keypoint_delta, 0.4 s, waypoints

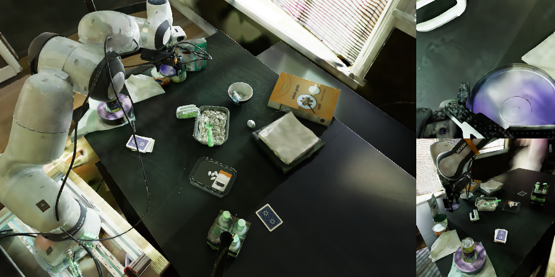R -179 927 922, -1 100 1, -96 -1 27, 86. Camera 1086, 0 85 53, 100 0 0

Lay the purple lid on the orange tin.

R447497572493500508510502493
